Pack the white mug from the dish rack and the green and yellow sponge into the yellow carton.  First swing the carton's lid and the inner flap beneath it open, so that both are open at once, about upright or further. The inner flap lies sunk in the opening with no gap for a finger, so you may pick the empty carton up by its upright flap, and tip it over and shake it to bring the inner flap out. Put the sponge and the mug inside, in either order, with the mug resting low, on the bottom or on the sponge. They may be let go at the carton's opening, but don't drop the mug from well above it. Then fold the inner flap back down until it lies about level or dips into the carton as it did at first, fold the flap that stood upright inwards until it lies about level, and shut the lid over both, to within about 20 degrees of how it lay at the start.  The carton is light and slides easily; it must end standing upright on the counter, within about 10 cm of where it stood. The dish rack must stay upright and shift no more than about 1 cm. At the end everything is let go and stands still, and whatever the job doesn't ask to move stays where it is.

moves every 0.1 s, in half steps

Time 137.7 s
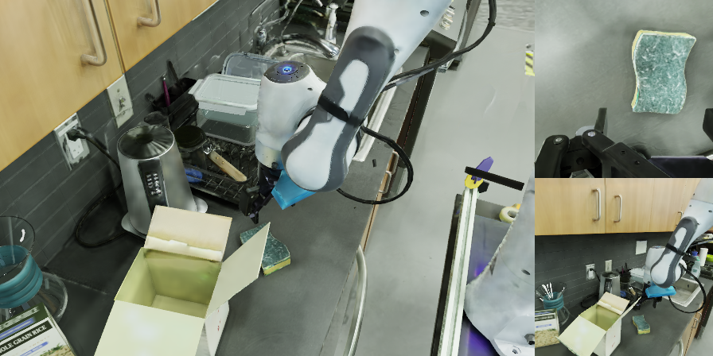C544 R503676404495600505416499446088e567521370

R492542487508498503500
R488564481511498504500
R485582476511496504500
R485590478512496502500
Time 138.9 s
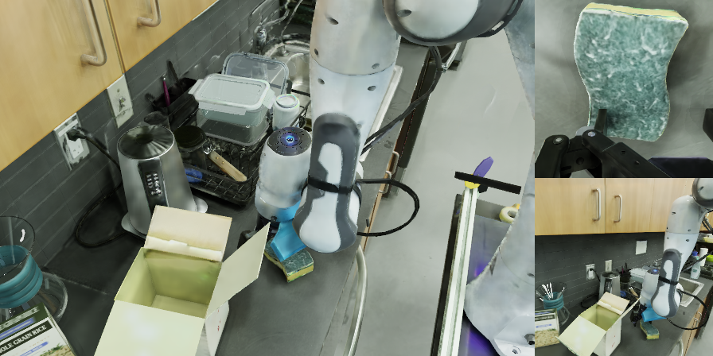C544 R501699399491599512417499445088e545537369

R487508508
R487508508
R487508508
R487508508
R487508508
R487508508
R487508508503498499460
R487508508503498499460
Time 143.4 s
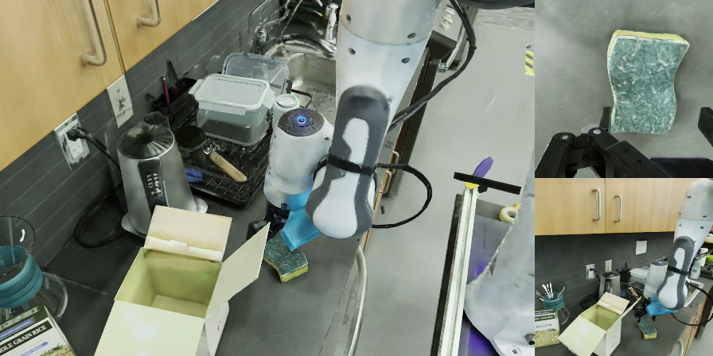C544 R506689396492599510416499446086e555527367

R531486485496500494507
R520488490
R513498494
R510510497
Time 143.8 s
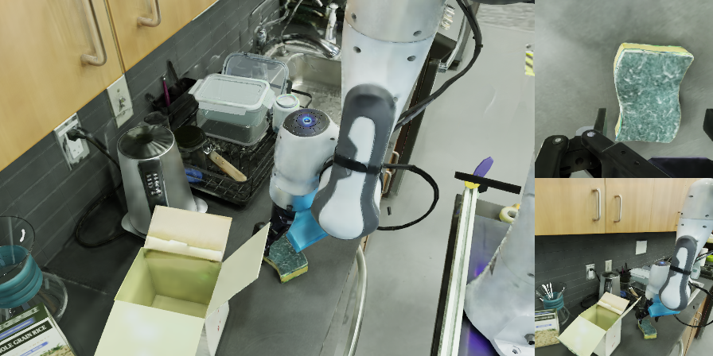C544 R509689394493599508416499446089e556527368

R507526498
R504540499
R502550501
R497556503
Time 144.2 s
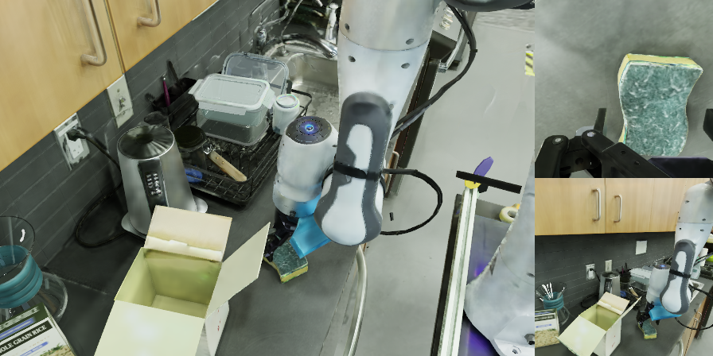C544 R511694393494600508416499446089e553529369

R492548506
R489540507
R487526508
R487514508
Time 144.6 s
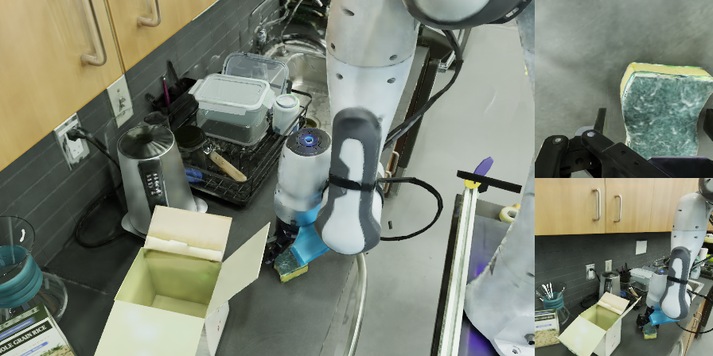C544 R511699394494600508416500446089e549534370

R487508506
R487504506
R488502504
R490502505
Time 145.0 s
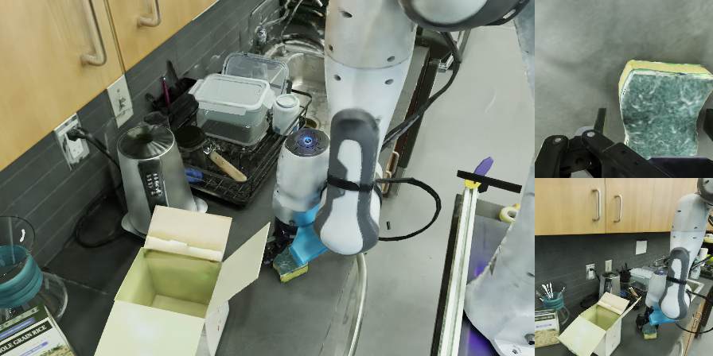C544 R510699394494600508416499446089e548534370

R492504504
R497504503
hold
hold
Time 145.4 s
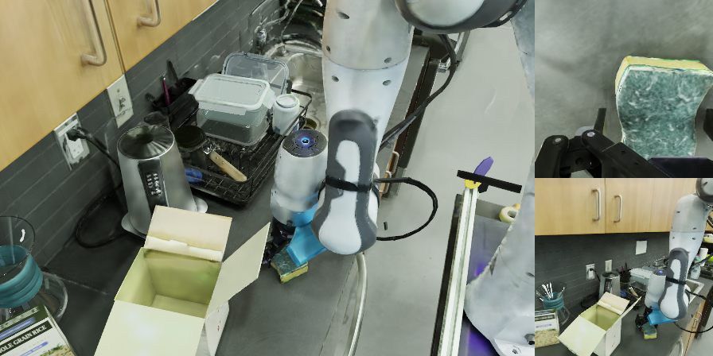C544 R509700394494599508416499446089e548535370

hold
hold
hold
R503498499501500498460
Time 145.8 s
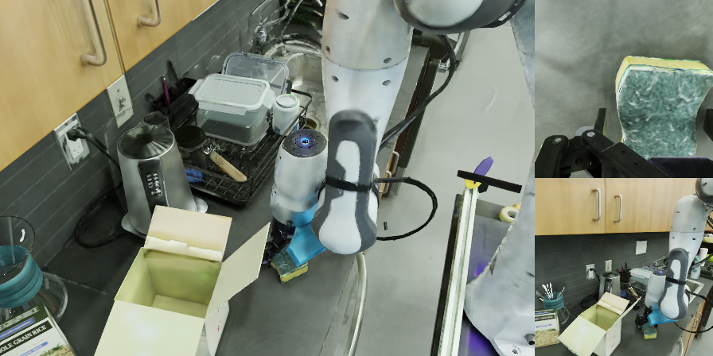C544 R509700394494599508416499446087e548535370

R503498499501500498460
R503498499501500498460
R501498498501500498460
R500498500501500498460
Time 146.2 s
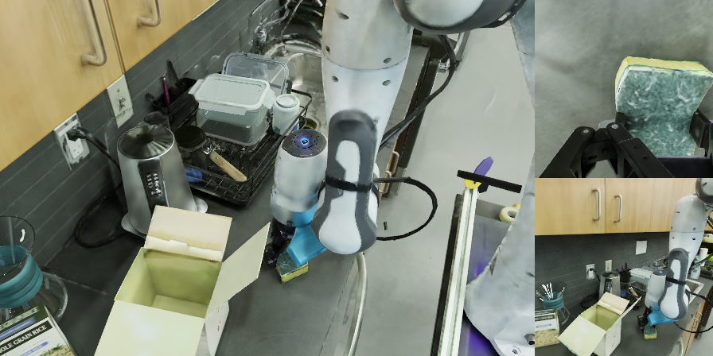C544 R509700394495600508416500446060e548535370

R500498500501500498460
R500496500500500500460
R500496500500500500460
hold
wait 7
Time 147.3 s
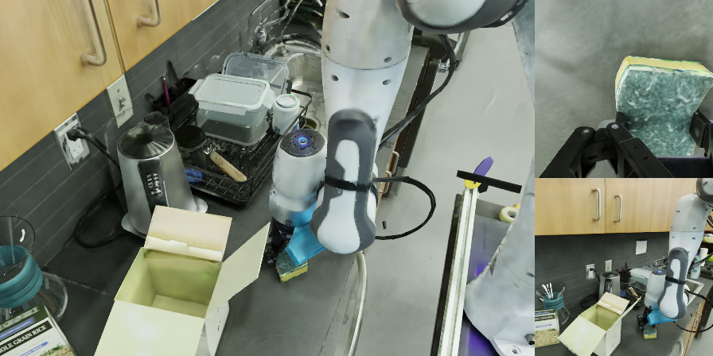C544 R509699394495600508416500446059e548534370

hold
R506486502
R506472506
R512440515
R519410519
R520378522503492503490
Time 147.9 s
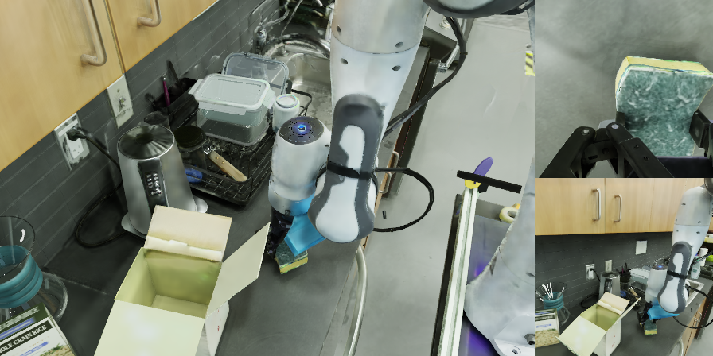C544 R509693397496600509415501447059e554529369

R517356523504486506490
R511342517507478509490
R505336510509472510490
R486344497511464512490
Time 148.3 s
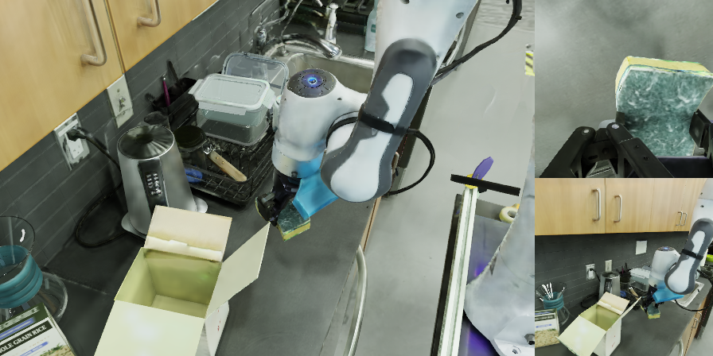C544 R509671403492599513421502438059e573517365

R469354487510462514490
R436376471507456515490
R411396462507450515490
R390412457508446513490
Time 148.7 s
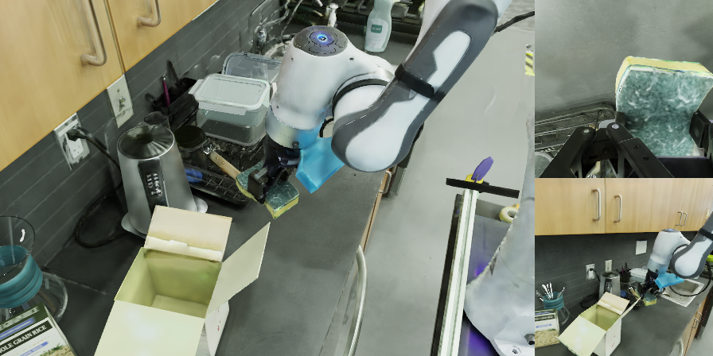C544 R500652399481597515436499423059e590512363

R375422458509444512490
R371436450509446510490
R372448442510450508490
R385472417507460505490
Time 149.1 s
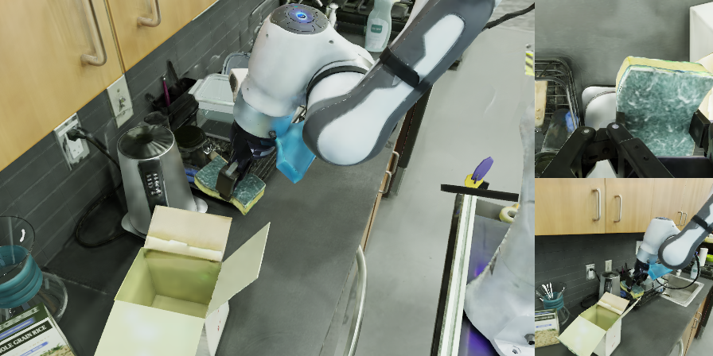C544 R483641390471595512457498410059e591512361

R395496399506468502490
R405516384504474499490
R409528374504476499490
R412532376503482499490
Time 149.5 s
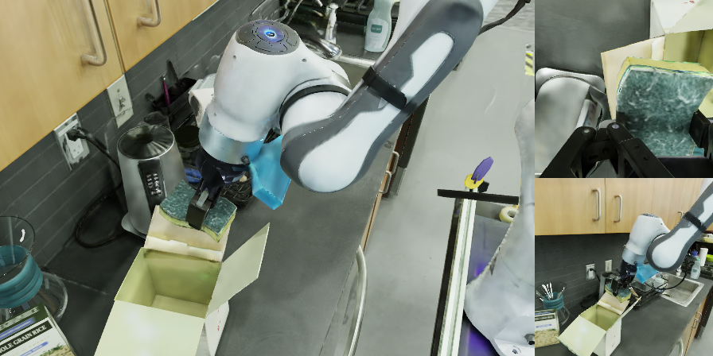C544 R472641371469595509470500404059e584512358

R412534376502486501490
R424530403502490501490
R435526426502492501490
R453520460
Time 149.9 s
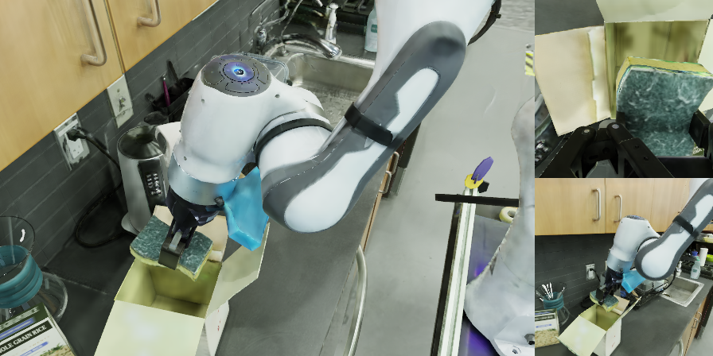C544 R464643356469595508476500403059e577514353

R465516484
R474514495
R480512497
R482512498
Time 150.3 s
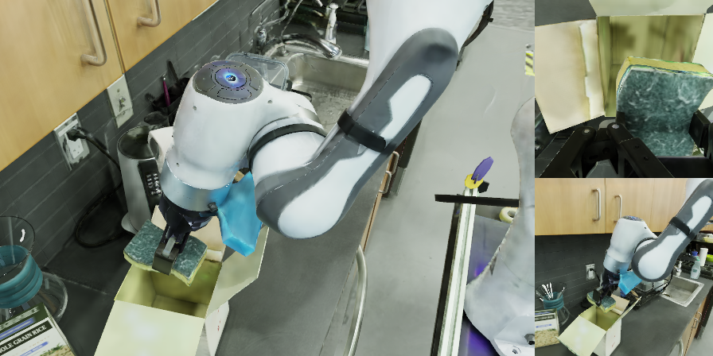C544 R462644355469595508477500403059e575515352

R482512496
R484510497
R488508498
R492506497
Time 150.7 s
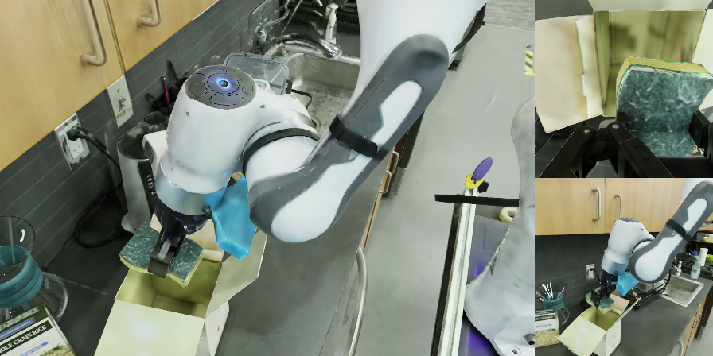C544 R460645355469595508477501403059e573516352

R496502501
hold
hold
hold
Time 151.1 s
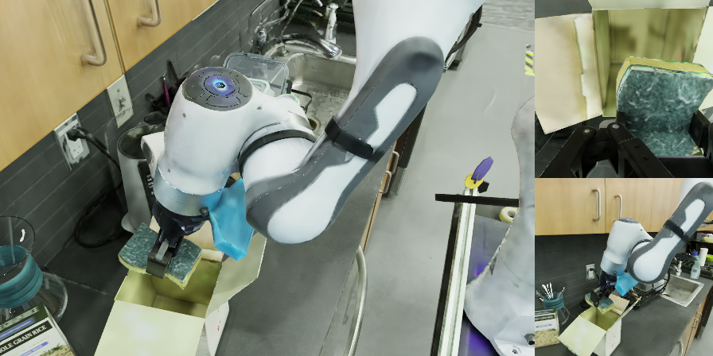C544 R460645355469595508476501403059e572516352

hold
hold
hold
hold
hold
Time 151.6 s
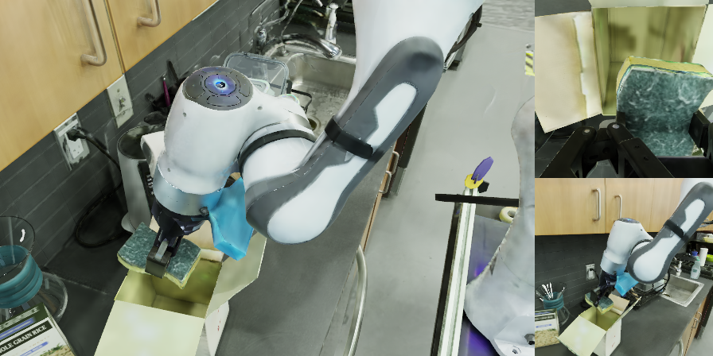C544 R460645355469595508476501403058e572516352

R504498499
R504500499
R504500499
R504500499
R504500499
R504500499
R504500499
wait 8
R500510500499500497490
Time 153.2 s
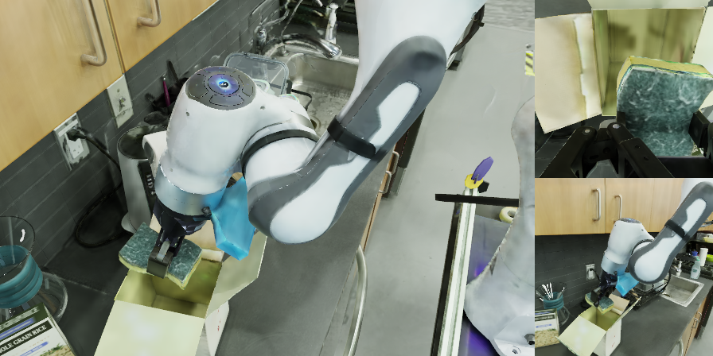C544 R460645355468595508477500403058e572516352

R499522502498500495490
R497548501497500490490
R493574502496500486490
R490594503498500482490
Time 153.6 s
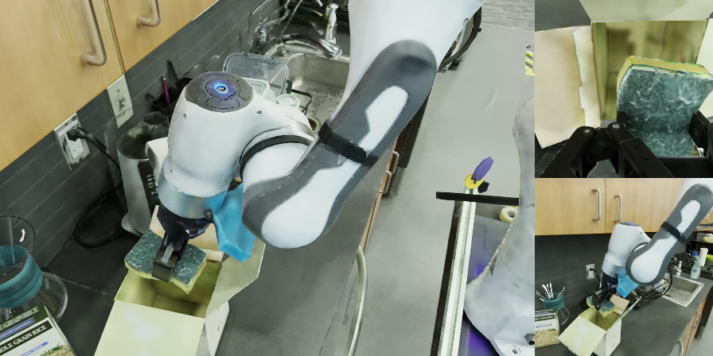C544 R462650355472596505477499403058e570517352

R482604502498500480490
R475602504498500482490
R471598503499500485490
R474586501500500487490
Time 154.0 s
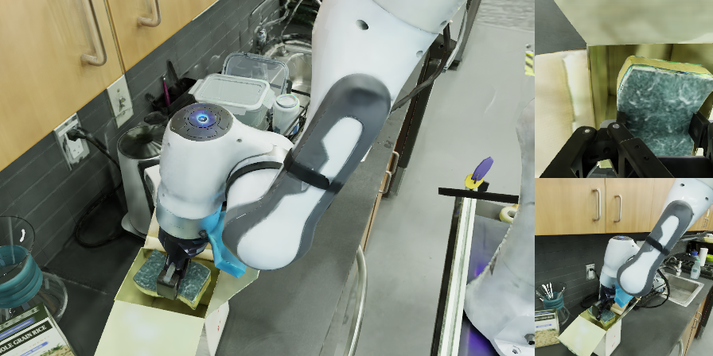C544 R462663355479598504477499403058e560522351

R475574500500500489490
R477554498499500491490
R477540498
R478526501
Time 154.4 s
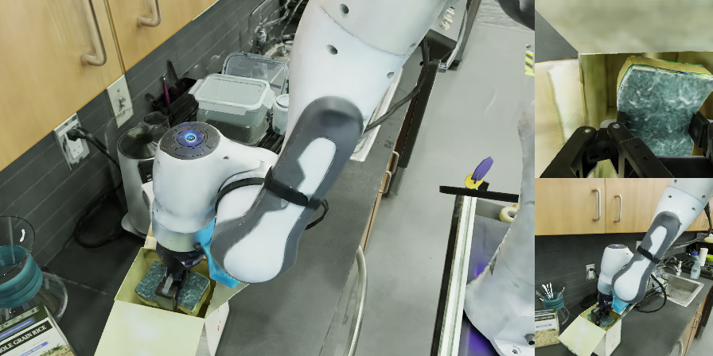C544 R461670355483598503477499403058e555526351

R481518500
R484514498
R485512499
R488514498
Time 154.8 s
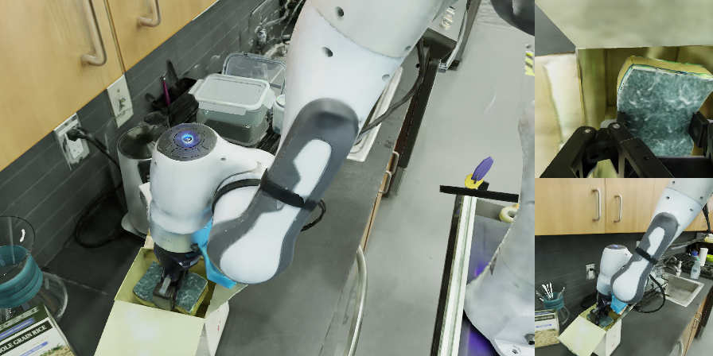C544 R460670355482598503477499403058e554527351

R490514499
R494510500
R497506501
hold
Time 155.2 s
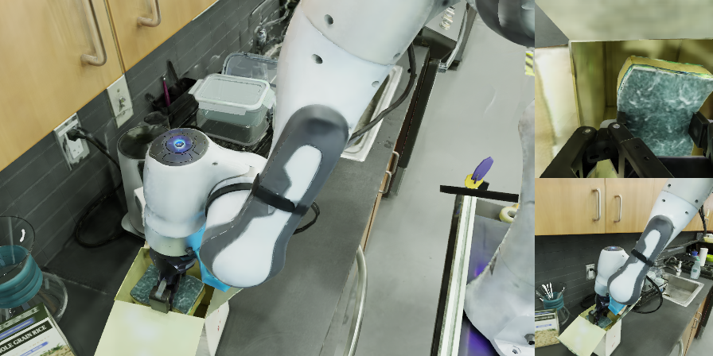C544 R459672355484599503477499403058e552528351

hold
R503496499
R503496499
R503496499
R504496499
R504496499
R504496499
R504496499
R504496499
R504496499
R504496499
R504498499
R504498499
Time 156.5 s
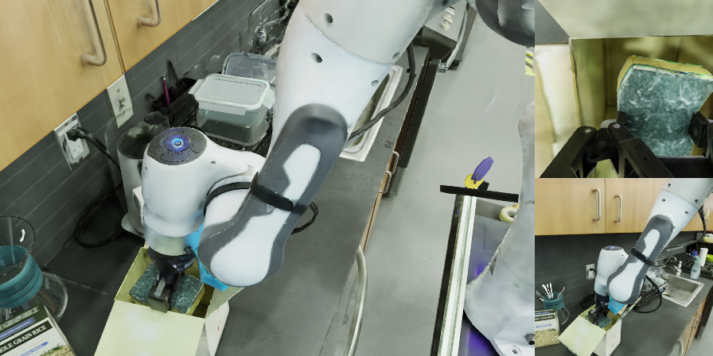C544 R459672355484599503477499403057e552528351

R504500499
R504500499
hold
hold
hold
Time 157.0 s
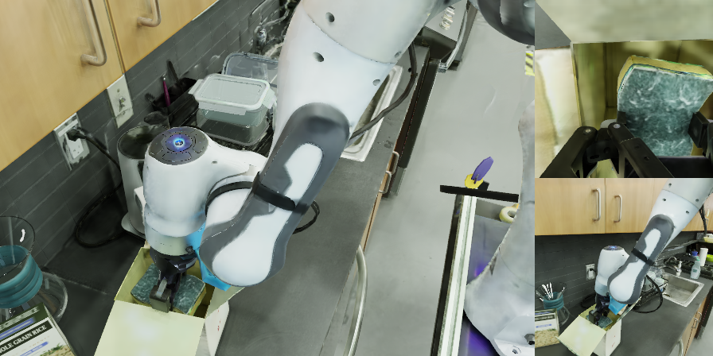C544 R459672355484599503477500403057e552528351

hold
R498500499501500503517
R498500499501500503517
R498500499501500503517
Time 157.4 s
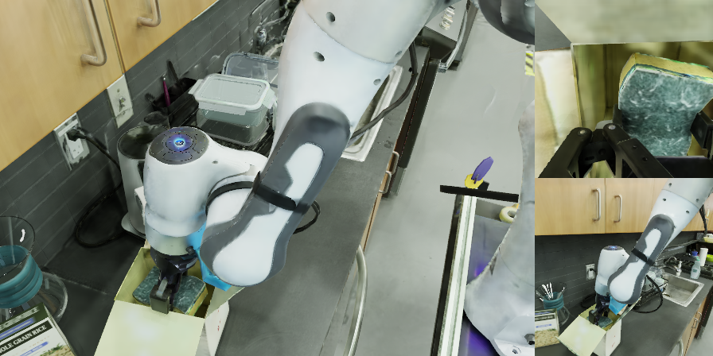C544 R459672355484599503477499403068e552528351

R498500499501500503511
hold
hold
R497502503
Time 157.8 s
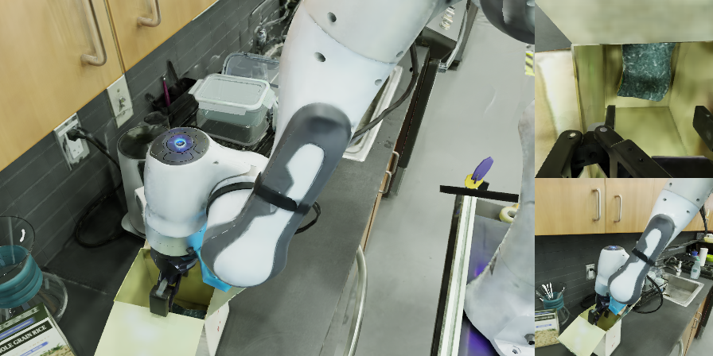C544 R459672355484599503477499403074e552528351

R497502503
R497502503
hold
hold
